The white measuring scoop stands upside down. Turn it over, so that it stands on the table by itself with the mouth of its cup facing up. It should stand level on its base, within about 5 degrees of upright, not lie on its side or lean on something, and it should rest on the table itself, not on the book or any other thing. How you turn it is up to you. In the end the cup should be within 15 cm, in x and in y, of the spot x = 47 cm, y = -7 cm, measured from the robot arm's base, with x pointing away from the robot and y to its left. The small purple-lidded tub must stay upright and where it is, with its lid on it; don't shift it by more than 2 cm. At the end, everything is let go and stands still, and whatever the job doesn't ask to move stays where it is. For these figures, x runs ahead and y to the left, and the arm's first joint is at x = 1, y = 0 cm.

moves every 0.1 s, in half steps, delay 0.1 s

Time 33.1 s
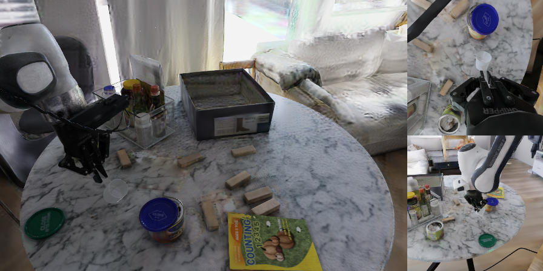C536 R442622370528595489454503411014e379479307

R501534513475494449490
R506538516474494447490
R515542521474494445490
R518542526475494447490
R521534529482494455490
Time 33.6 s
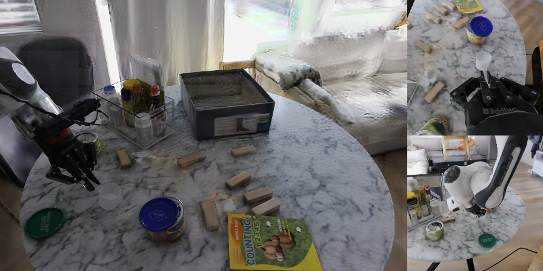C536 R437628368553581476459500409014e375483316

R523532529488494463490
R525526528490494470490
R524522526493494473490
R522520525493494475490
R518520526494494476490
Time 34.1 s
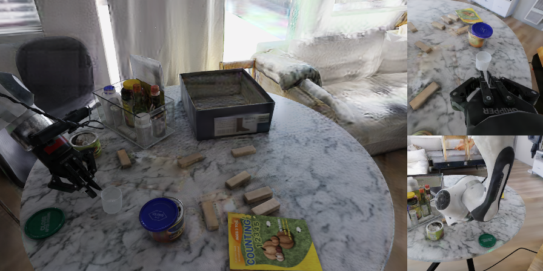C536 R438633368566569470461498408014e370490327

R515520527494494476490
R513518527496494478490
R513514527497496482490
R513510527500496485490
R513506527501496488490
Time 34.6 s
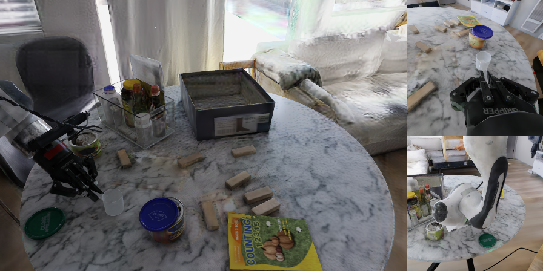C536 R438636368572562468461497408014e368494332

R511504526503496490490
R509502526503496490490
R509502526503496490490
R507504521502496492490
R504504514
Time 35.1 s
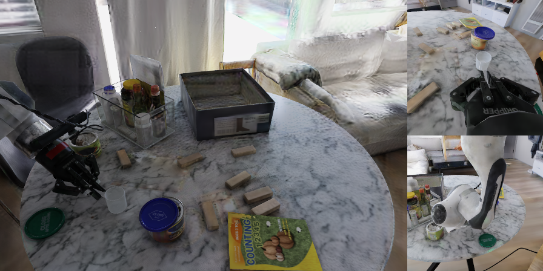C536 R440635370573560469462498408014e367495333

R502504507
hold
hold
hold
hold
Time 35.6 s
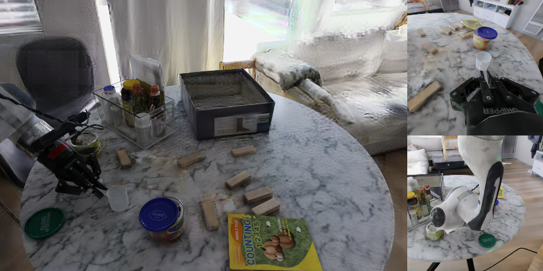C536 R440636372575558470463500407014e367496335

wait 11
R499500496
hold
hold
hold
hold
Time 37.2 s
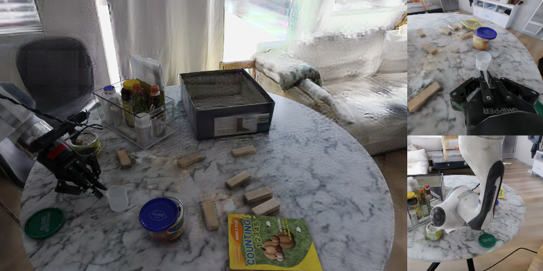C536 R440636371575559470463499407014e367496335

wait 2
R499510502
R499518502
R499518502
R499518502
R499518504500500500536
R501516504500500500536
R491508508500500500535
R484496512500500500527
R464466523502502501518
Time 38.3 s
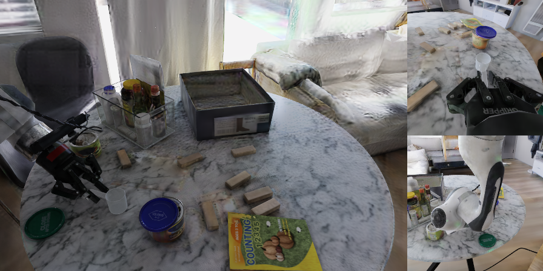C536 R439637371575559470464498407036e367496335

R448436529502502499509
R443392525
R441358518
R455382506
R467420491496504505500
